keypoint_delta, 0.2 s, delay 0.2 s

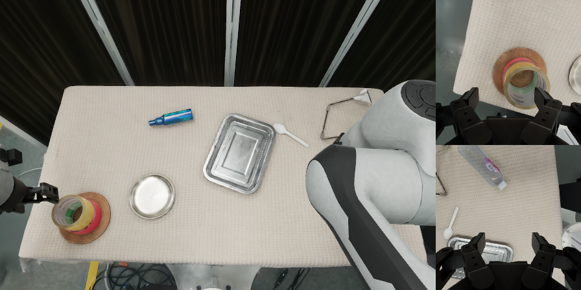R 255 610 180, 1 100 0, -19 1 -98, 65. L -451 694 134, -1 100 0, 96 1 29, 75. Camera 873, 0 92 39, 100 0 0

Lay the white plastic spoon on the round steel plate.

R499544575506501484492499511 L503483504511500502492501497
